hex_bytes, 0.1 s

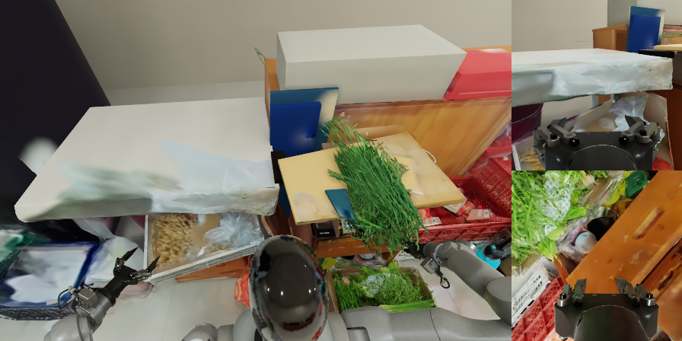R 604 1035 515, -10 82 56, -70 -46 54, 50. L -420 832 400, 35 25 90, 93 -1 -36, 97. Camera 1527, -2 72 69, 100 3 0

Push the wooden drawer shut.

7F78067FF8008008007C0800800800800800800000
